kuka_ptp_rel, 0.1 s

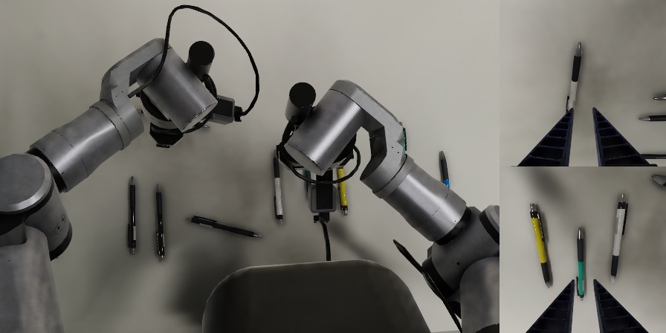R joints -41 -23 36 -92 -34 99 138, 364 -105 53, -1 1 -100, 1 100 1, 28. L joints -72 31 -73 -63 64 74 135, 457 143 53, 9 10 -99, -99 14 -8, 27. Camera 130 16 1138, 21 -2 -98, -8 -100 0

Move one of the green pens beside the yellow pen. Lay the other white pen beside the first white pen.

R: PTP_REL {A1 0.01, A2 0.01, A3 0.02, A4 0.08, A5 0.02, A6 -0.01, A7 0.01}
R: GRIP(28.5)
L: PTP_REL {A1 -0.13, A2 -0.28, A3 -0.04, A4 0.66, A5 0.07, A6 -0.06, A7 0.35}
L: GRIP(28.5)
